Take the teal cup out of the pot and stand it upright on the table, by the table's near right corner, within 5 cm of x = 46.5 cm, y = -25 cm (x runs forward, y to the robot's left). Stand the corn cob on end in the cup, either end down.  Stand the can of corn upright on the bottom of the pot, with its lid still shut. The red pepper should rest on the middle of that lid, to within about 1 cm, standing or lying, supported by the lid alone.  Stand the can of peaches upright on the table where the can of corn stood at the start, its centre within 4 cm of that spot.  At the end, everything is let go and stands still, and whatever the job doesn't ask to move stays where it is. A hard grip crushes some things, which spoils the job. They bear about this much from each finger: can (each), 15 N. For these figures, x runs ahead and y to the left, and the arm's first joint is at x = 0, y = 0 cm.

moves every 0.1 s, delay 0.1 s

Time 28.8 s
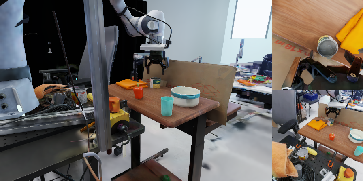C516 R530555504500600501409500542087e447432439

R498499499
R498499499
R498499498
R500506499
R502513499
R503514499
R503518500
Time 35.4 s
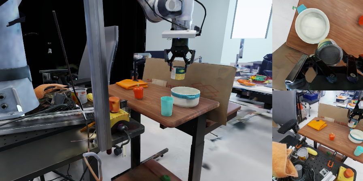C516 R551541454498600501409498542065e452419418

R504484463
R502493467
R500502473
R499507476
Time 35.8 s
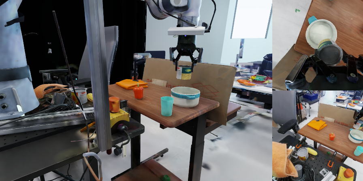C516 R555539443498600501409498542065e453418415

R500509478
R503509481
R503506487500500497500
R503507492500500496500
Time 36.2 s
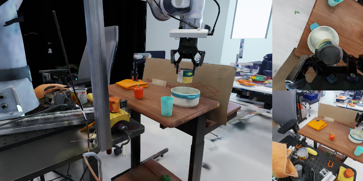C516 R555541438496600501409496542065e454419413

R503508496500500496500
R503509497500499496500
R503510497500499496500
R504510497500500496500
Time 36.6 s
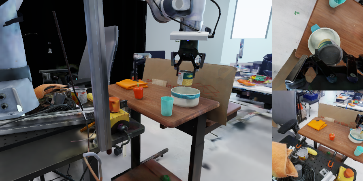C516 R555543437496600500409496542065e455419413

R504510498501500496500
R504506498501500496500
R504503498501500496500
R504500498500500496500
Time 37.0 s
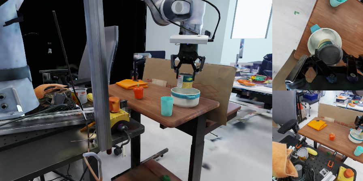C516 R555546436496600500409496542065e456421414

R504499498500500496500
R504499498500500496500
R502499497500500497500
R499499497
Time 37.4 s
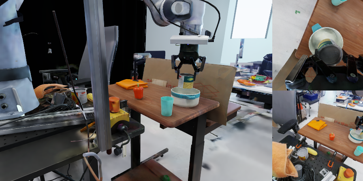C516 R556547437498600501409498542065e456421414

R498499498
R498497498
R498496499
R498496499
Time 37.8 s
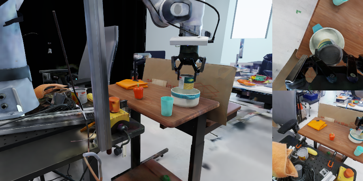C516 R556547436499600501409499542065e456421414

R498497500
R498498500
hold
hold
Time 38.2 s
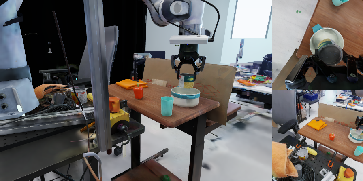C516 R556546436499600501409499542065e455420413

hold
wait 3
R502510500
R504519501
R504529501
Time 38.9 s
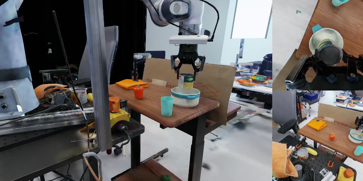C516 R555546436499600501409499542065e455420414

R506536502
R507533503
R507530505
R508526506
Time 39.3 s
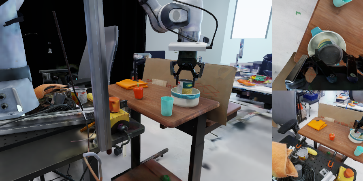C516 R555554435499600499409499541065e457423415

R509522507
R509520507
R509518506
R509517506
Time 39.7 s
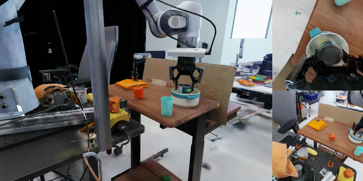C516 R554559435499600499409499541065e459425416

R508516506
R507516506
R507516506
R507514506
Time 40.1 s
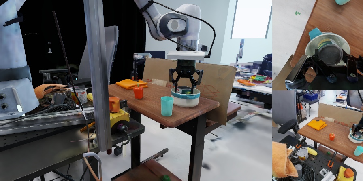C516 R554561435499600498409499541065e459426416

R507511505
R508509505
R508507505503500499500
R508507505503500499500
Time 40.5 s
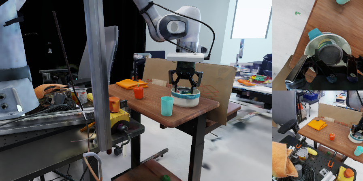C516 R554562435499600498409500541065e460427416

R507507505
R507507504
R506506503
R505503502
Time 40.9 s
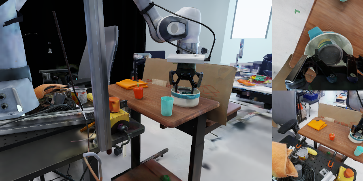C516 R555564435499600500409499541065e461428416

R503501502
hold
hold
R498499500
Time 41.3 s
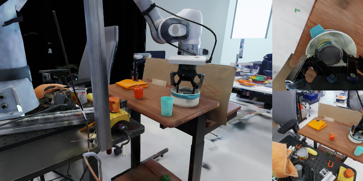C516 R556565436500600501409499541065e462429416

R498499499
R498499499
R498499499
R498499499
R498499499
R498499499
R498499499
R498499499500500500512
R498499499500500500512
R498499499500500500510
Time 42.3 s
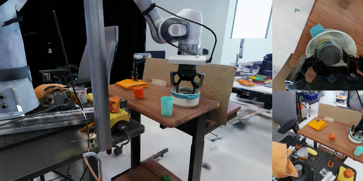C516 R556564436500600501409499541071e462429416

R498499499
R498499499
R498499499
R498499499
hold
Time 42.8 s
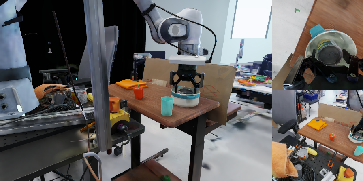C516 R556565436500600501409499541076e462429416

hold
hold
hold
R501487500
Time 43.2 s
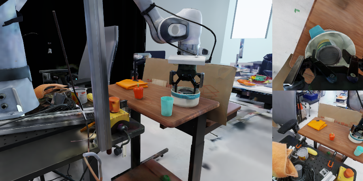C516 R555564436499600501409499541076e461429416

R501476500
R495457502
R486442504499501501500
R470448507
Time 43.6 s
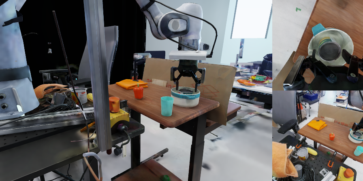C516 R557558436502600502409501541076e459425415

R457459510498501503500
R449472510497501503500
R458486505496502503500
R458491504496502502500
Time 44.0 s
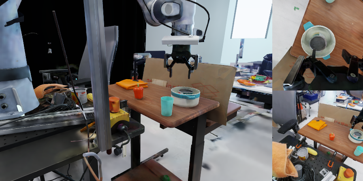C516 R548545441501600504409499540076e450415413

R458493505496502501500
R455493507497502500500
R465493505497502499500
R464492506497502498500
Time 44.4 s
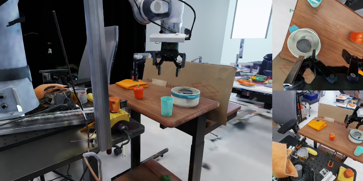C516 R535544444498600503409497540076e443410413

R463491507497503498500
R459490509497503498500
R468491507497502498500
R467491507497502498500
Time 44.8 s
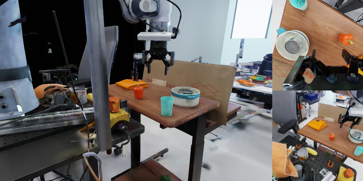C516 R524542447498600503409497541076e437405411

R466492507498502498500
R462492509498503498500
R470493507498502498500
R475502507498502497500
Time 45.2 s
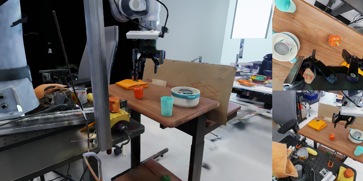C516 R512541450497600503409496541076e431402409

R482510505498502497500
R486516504498502497500
R489517504498502498500
R493515505498502498500
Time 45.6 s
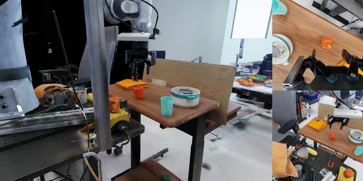C516 R505544451498600503409497542076e428400408

R498511505498502498500
R503511505498502498500
R506512505498502498500
R507513505498502498500
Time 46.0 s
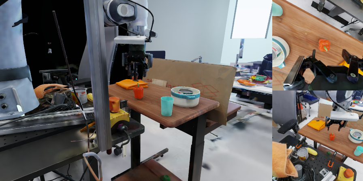C516 R502546452498600503409497542076e428400409

R507515505498502499500
R507515505498502499500
R507514505498502499500
R508511506499502499500
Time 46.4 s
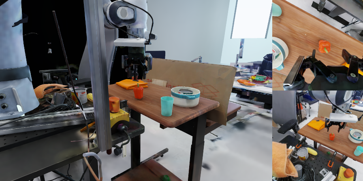C516 R502549451498600502409498541076e429401410

R508508506499503499500
R509506507499503499500
R509505507499503499500
R509505507
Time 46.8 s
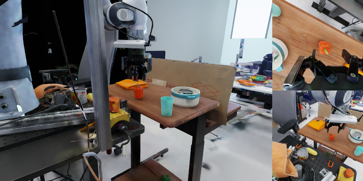C516 R501550451498600501409498541076e430402411

R509505507
R508504506
R507504505
R506502502
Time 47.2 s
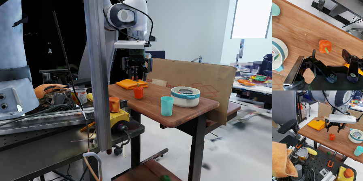C516 R502551453499600501410498543076e431402412

R504501500
R502499498
R500499497
R499498497
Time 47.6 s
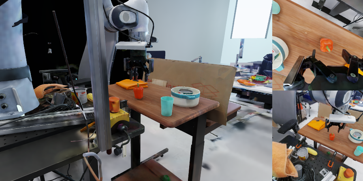C516 R504552453499600501410499544076e432403413

R499498497
R498498498
R498498499
R498498499
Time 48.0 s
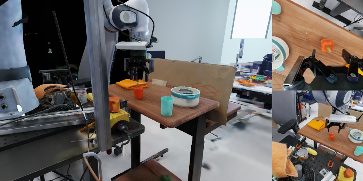C516 R504552453499600500410499544076e432404413

R497498500
R497498500
R498506500
R499513500
R499521500
R500527500
R501527501
R501526501
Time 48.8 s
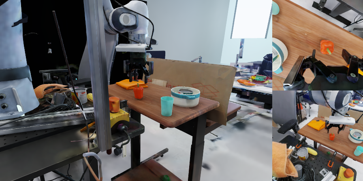C516 R503555452499600500410499543076e433405414

R502523502
R503519503
R504517503
R504515504
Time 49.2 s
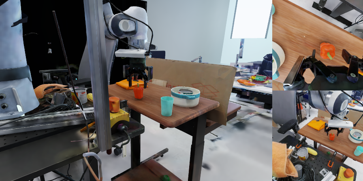C516 R503560452499600499410500544076e436407417

R504515504
R504515504
R504515504
R505513503
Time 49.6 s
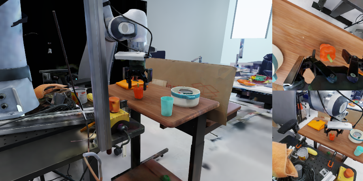C516 R502563452499600499410500544076e437408418

R505510503
R506508503
R506506504
R506506504
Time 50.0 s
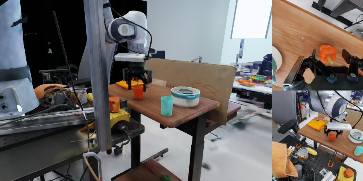C516 R502564452499600499410500544076e438409418

R505506504
R504506503
R503505502
R502503501
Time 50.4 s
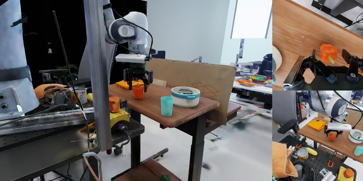C516 R503565453499600500410499544076e439410419

hold
hold
hold
hold
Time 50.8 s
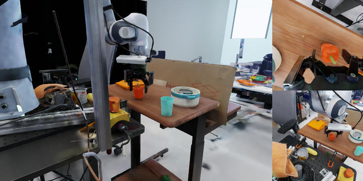C516 R504566453499600500410499544076e440411420

R499499499
R499499499
R499499499
R499499499
R499499500
R499499500
R499499500500500500460
R499499500500500500460
R499499499500500500460
R499499499500500500460
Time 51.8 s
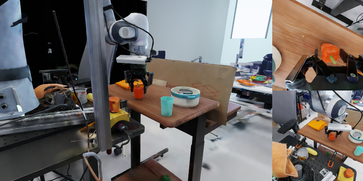C516 R504566453499600500410499544060e440411420

R499499499500500500460
R499499499500500500460
R498499499500500500460
R498499499500500500460
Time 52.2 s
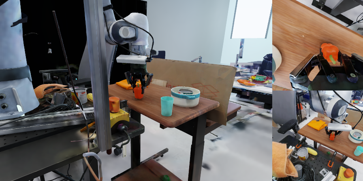C516 R504566453499600501410499544040e440410420

R498499499500500500460
hold
hold
hold
hold
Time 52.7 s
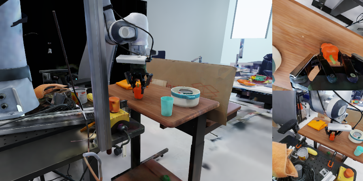C516 R504566453499600500410499544040e440410420

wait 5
R501489500
R501477500
R511460496
R519447491
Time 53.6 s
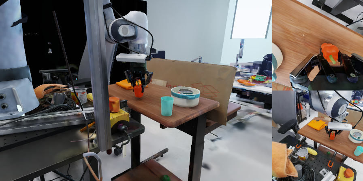C516 R504563453500600502410500544040e438409418

R529450485
R537459483
R541470482498499502490
R531485485497499502490
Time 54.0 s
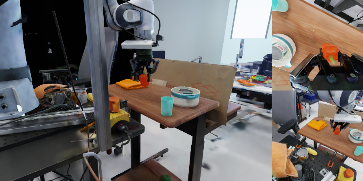C516 R512549451502600504410500544040e434404412

R533490485497499502490
R536491486496498503490
R543489485496498503490
R537494488496499503490
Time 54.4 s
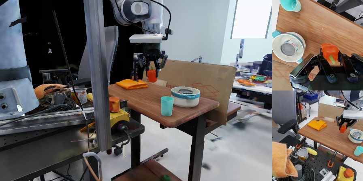C516 R521543447502600504410500544040e435404410

R540495487496499502490
R541495487496499503490
R546493485496499503490
R537496488497499503490
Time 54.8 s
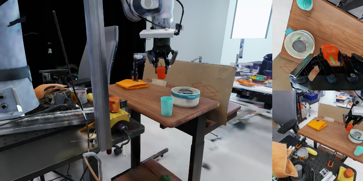C516 R531539444502600504410500544040e438405410

R540496487497499503490
R541496488497499503490
R545495488497499503490
R537498490497499503490
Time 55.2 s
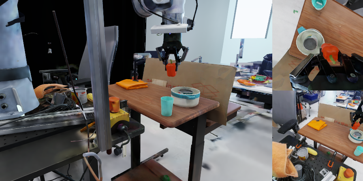C516 R541535440502600503410500544040e442408410

R533509492497500503490
R528518494498500503490
R525523495498500503490
R523524496498500504490
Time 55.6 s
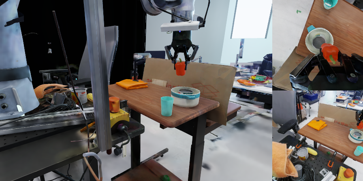C516 R550535437502600502410501544040e446411410

R520522497498500503490
R516516499499499503490
R511515501499499503490
R508514502499500503490
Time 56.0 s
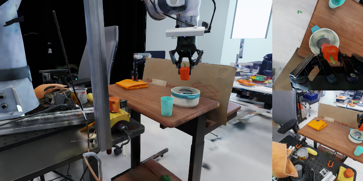C516 R554539435502600501410501544040e451415411

R506515502499500503490
R505516502
R505517502
R506516502
